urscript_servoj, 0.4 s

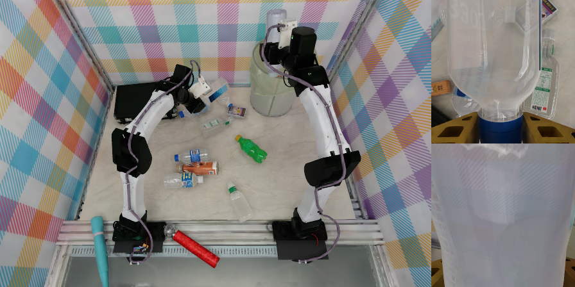R joints 12 105 123 -33 -1 -1, 530 -193 438, 94 21 -28, 22 -98 1, 63. L joints -22 120 115 -50 10 30, 491 83 182, 44 -36 -82, -78 -61 -15, 29. Camera -159 -1 970, 50 1 -87, 0 -100 -2
servoj([0.2121, 1.8383, 2.1426, -0.5797, -0.0107, -0.0205]) # right
rq_move(83) # right
servoj([-0.3762, 2.0991, 1.9999, -0.8788, 0.1723, 0.5291]) # left
rq_move(174) # left

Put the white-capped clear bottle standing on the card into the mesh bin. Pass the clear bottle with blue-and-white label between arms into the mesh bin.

servoj([0.1207, 1.9443, 2.2795, -0.3676, 0.0022, 0.0204]) # right
rq_move(147) # right
servoj([-0.4268, 2.0578, 2.1561, -0.9187, 0.2020, 0.4198]) # left
rq_move(241) # left
